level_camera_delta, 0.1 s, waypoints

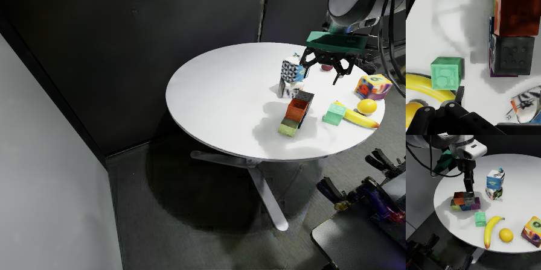R 369 383 605, 1 100 2, -81 0 58, 88. Camera 542, -6 71 70, 100 8 0

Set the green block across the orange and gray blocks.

R560478470498499502500
